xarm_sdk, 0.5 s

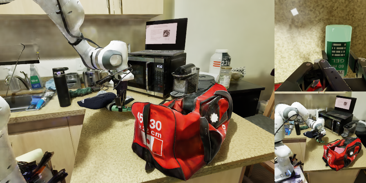R 520 114 66, -4 -1 -100, 80 60 -3, 39. Camera 89 -506 427, 62 70 -34, 74 -67 -3
arm.set_servo_cartesian([520.0, 114.4, 65.6, -178.0, -0.9, 127.0])
arm.set_gripper_position(375)

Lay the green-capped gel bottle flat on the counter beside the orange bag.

arm.set_servo_cartesian([497.9, 137.6, 20.1, -179.6, -0.1, 126.6])
arm.set_gripper_position(3)
